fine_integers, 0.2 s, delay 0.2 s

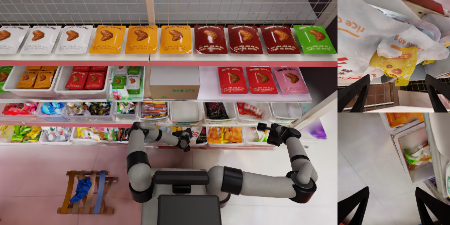R 301 -535 540, 11 -4 -99, 91 -39 12, 69. L 394 -15 348, 49 28 -83, -34 93 11, 85. Camera -106 33 1592, 47 2 -88, 2 -100 -1
30070,-53500,54030,25422,16771,1130,6883,39433,-1480,34786,-4095,25319,2730,8522

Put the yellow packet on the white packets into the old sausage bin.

30087,-53492,54028,25416,16777,1138,6962,40981,-662,31741,-4000,25312,3181,7769
